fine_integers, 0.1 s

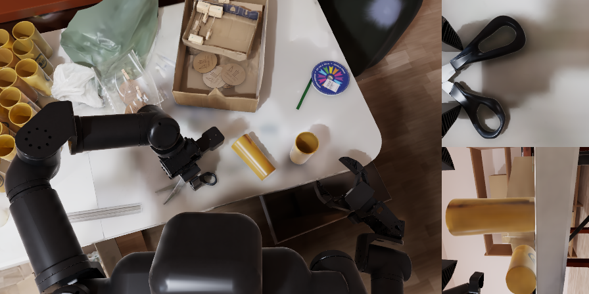R 322 -314 97, 77 64 1, -64 77 0, 94. L 326 72 7, 0 0 -100, -81 -59 0, 61. Camera 59 -22 1138, 30 -1 -95, -3 -100 0
32207,-31428,9708,-5380,14978,5483,9440,32631,7152,731,27957,-14264,-33,6139

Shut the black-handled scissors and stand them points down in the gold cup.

32205,-31421,9692,-5367,14984,5485,9406,33188,6582,1213,27960,-14258,-32,4422
